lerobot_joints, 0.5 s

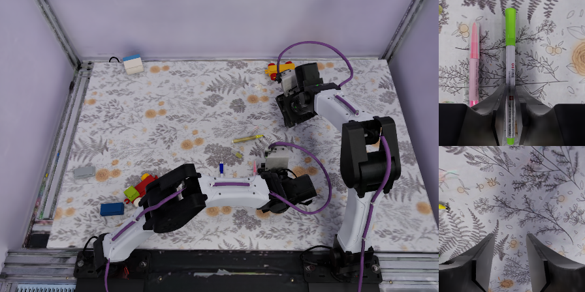R joints 11 114 82 -30 -7 -15, 442 -203 61, 44 22 -87, 48 -88 2, 38. L joints -73 132 97 -36 -47 -65, 247 -129 22, 77 1 -64, 2 -100 1, 9. Camera -180 -15 978, 50 4 -87, 2 -100 -3
{"right_j1.pos": 10.8, "right_j2.pos": 114.0, "right_j3.pos": 82.3, "right_j4.pos": -30.5, "right_j5.pos": -7.3, "right_j6.pos": -15.3, "right_grip.pos": 44, "left_j1.pos": -72.8, "left_j2.pos": 132.2, "left_j3.pos": 96.7, "left_j4.pos": -36.1, "left_j5.pos": -46.9, "left_j6.pos": -65.5, "left_grip.pos": 11}

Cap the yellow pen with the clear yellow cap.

{"right_j1.pos": 10.8, "right_j2.pos": 114.0, "right_j3.pos": 82.3, "right_j4.pos": -30.5, "right_j5.pos": -7.3, "right_j6.pos": -15.3, "right_grip.pos": 45, "left_j1.pos": -72.9, "left_j2.pos": 129.2, "left_j3.pos": 98.1, "left_j4.pos": -36.0, "left_j5.pos": -46.2, "left_j6.pos": -59.1, "left_grip.pos": 30}
